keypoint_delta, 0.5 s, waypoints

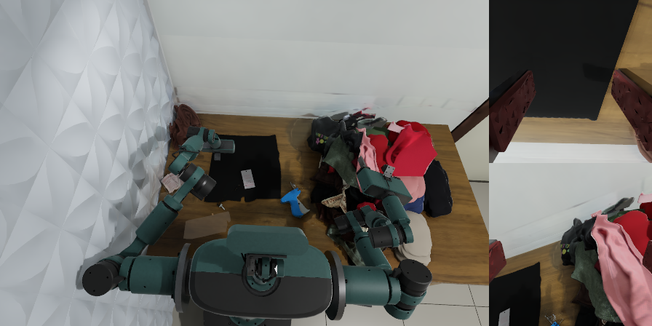R 447 838 463, 3 35 94, 93 33 -15, 86. L -99 1169 712, 5 94 33, -100 3 6, 47. Camera 1233, 1 87 49, 100 -2 0

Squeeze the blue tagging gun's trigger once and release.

R500500500500500500500499500 L474507515501493518492497513
